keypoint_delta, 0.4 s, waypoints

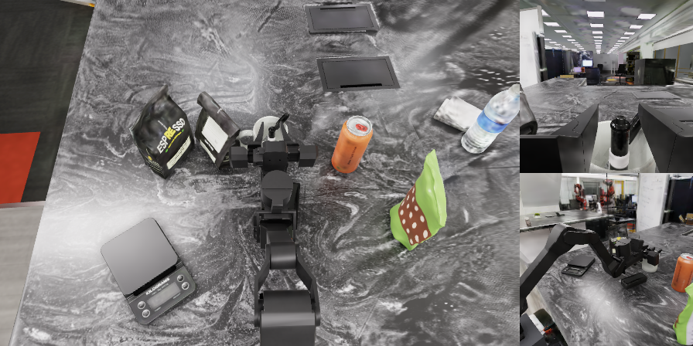R 31 635 486, -2 -15 99, 100 -1 2, 36. Camera 767, 1 87 50, 100 -1 0

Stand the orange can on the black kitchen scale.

R500487494504500499495499499
